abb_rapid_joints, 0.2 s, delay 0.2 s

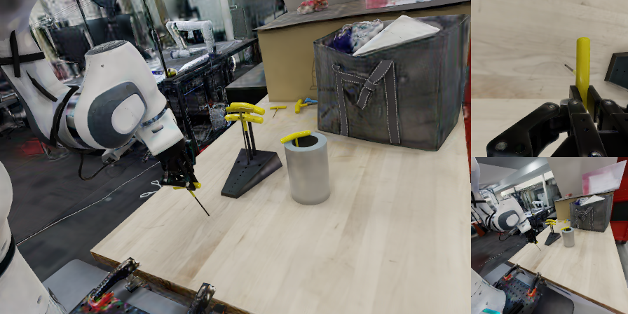R joints 9 1 -2 -166 4 183 84, 412 44 133, 27 3 -96, 95 14 27, 13. Camera -35 -409 505, 72 51 -47, 47 -86 -20
MoveAbsJ [8.6,0.8,-1.6,-166.2,3.6,182.9,83.7], vmax, fine, tool0;
g_MoveTo 12.6;

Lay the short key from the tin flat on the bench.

MoveAbsJ [8.5,1.9,-0.9,-171.5,4.2,188.4,84.7], vmax, fine, tool0;
g_MoveTo 0.0;
